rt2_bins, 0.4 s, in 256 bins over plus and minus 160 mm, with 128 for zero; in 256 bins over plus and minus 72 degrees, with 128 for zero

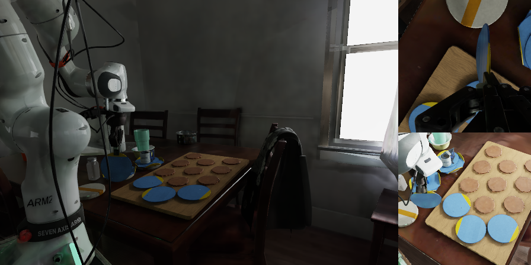R 297 279 167, -8 6 -100, 66 75 -1, 2. Camera -123 -622 437, 69 69 -21, 70 -71 -4

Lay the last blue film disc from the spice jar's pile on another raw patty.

0 186 68 127 120 139 73 254
